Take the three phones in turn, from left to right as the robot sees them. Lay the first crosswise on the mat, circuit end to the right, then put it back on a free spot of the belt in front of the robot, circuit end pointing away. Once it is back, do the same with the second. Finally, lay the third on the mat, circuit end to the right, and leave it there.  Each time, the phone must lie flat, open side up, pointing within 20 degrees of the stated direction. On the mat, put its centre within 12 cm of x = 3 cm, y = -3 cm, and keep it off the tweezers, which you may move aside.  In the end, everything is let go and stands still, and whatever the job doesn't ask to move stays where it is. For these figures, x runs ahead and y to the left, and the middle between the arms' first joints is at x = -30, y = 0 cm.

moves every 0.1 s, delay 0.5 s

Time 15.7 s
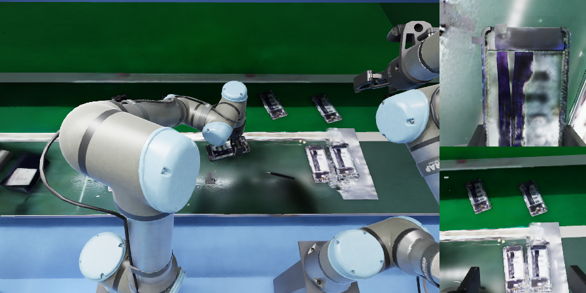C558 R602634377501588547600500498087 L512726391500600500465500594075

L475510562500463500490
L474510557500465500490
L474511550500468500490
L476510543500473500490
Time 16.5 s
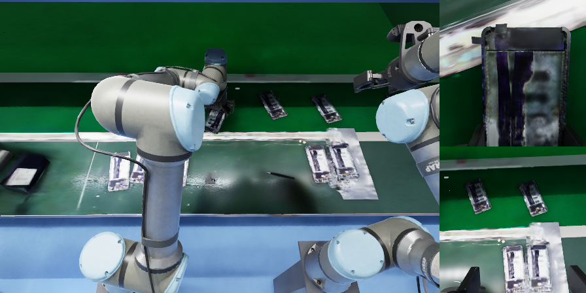C558 R602634377501588547600500498087 L497731436500600500404500529075

L499502501
hold
hold
hold
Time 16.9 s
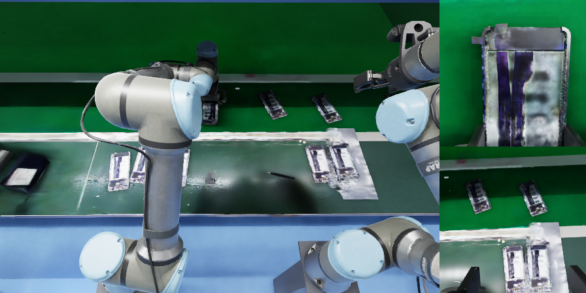C558 R602634377501588547600500498087 L490734448500600500400500502075

L500502500
L500503500
L500503500
L500503500
L500503500
L500503500
L500503500
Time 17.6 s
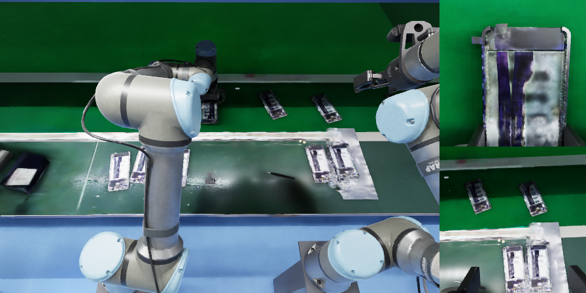C558 R602634377501588547600500498087 L489734449500600500400500499075

L500503499
L500504499
L500504499
L500503500
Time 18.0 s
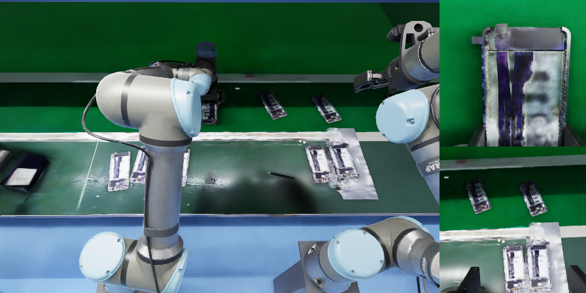C558 R602634377501588547600500498087 L489735449500600500400500499075

L500503500
hold
hold
hold
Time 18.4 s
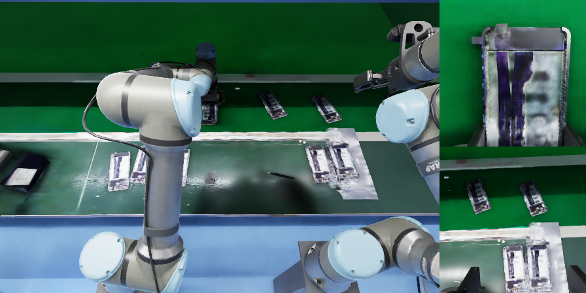C558 R602634377501588547600500498087 L489736449500600500400500499075

hold
L500500500500500500514
L500500500500500500513
L500500500500500500513
